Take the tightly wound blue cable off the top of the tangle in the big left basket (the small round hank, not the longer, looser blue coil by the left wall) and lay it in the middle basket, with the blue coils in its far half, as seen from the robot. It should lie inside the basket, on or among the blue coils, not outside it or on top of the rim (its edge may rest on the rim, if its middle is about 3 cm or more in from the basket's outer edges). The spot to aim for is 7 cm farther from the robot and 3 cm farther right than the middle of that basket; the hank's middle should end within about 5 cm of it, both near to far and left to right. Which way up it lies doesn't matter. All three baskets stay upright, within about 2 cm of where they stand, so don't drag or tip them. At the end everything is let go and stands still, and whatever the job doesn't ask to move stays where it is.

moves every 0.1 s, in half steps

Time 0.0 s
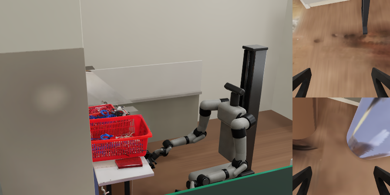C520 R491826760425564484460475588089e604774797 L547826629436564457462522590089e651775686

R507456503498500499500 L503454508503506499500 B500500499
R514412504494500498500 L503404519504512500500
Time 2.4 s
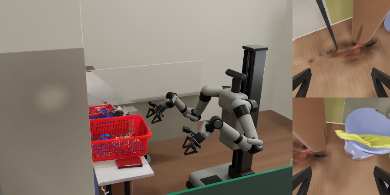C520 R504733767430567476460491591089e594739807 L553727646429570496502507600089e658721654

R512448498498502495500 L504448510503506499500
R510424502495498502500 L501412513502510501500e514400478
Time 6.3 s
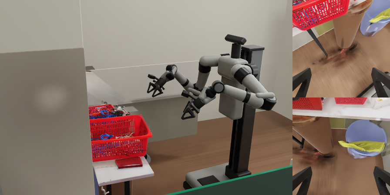C520 R505685770434570473462499592089e597687806 L551675654431571516523500597089e664650646

B518494500
B518494500
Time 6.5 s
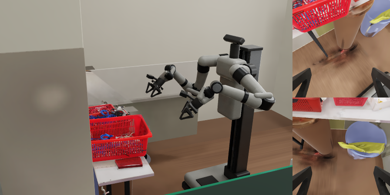C520 R503685769434570473462499592089e594687806 L548675654431571516523500597089e661650645

B518494500
B518494500
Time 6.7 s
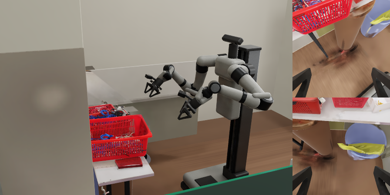C520 R500685769434570473462499592089e592687805 L546675653431571516523500597089e659650645

B518494500
B518494500
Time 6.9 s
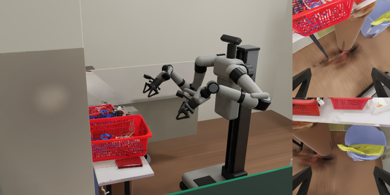C520 R497685768434570473462499592089e588687805 L543675653431571516523500597089e656650645

B518494500
B518494500
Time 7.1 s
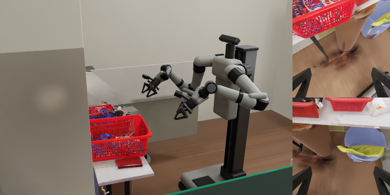C520 R494685768434570473462499592089e586687805 L540675653431571516523500597089e653650644

B518494500
B518494500
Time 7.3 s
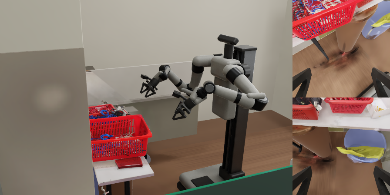C520 R492685768434570473462499592089e583687804 L538675652431571516523500597089e651650644

B518494500
B518494500
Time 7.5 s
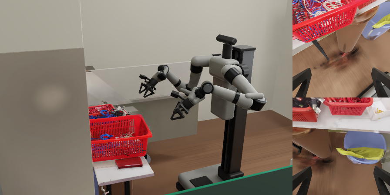C520 R489685767434570473462499592089e581687804 L535675652431571516523500597089e648650644

B518494500
B518494500
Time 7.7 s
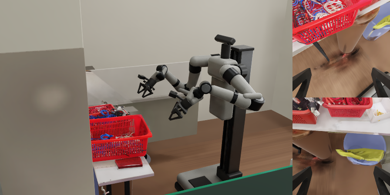C520 R488685767434570473462499592089e579687804 L533675652431571516523500597089e646650643

B518494500
B518494500
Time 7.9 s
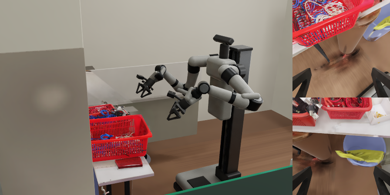C520 R484685767434570473462499592089e576687803 L530675651431571516523500597089e643650643

B518494500
B518494500
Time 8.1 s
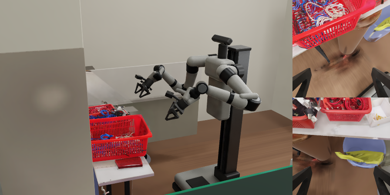C520 R482685767434570473462499592089e574687803 L528675651431571516523500597089e641650643

B518494500
B518494500
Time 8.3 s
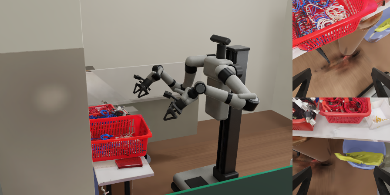C520 R479685766434570473462499592089e571687803 L525675651431571516523500597089e638650642

B518494500
B518494500
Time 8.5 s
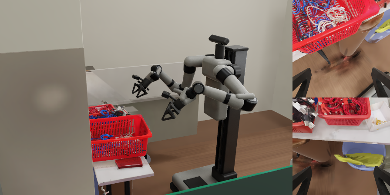C520 R477685766434570473462499592089e569687802 L523675650431571516523500597089e636650642

B518494500
B518494500
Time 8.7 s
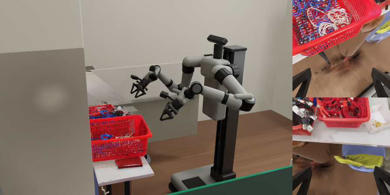C520 R474685766434570473462499592089e566687802 L520675650431571516523500597089e633650642

B519494500
B519494500
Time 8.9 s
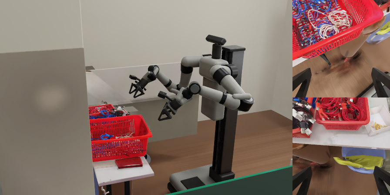C520 R472685765434570473462499592089e563687802 L518675650431571516523500597089e631650641

B518494500
B518494500
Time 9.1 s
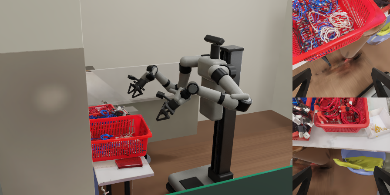C520 R469685765434570473462499592089e561687801 L515675649431571516523500597089e628650641

B518494500
B518494500
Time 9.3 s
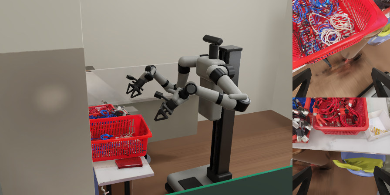C520 R467685765434570473462499592089e558687801 L513675649431571516523500597089e626650641

B518494500
B518494500
